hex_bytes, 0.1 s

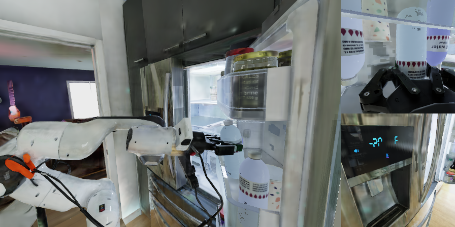R 205 181 453, 98 14 14, -14 1 99, 59. Camera 661, -1 15 99, 100 4 0

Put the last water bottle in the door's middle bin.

85D80181C86584E832C74
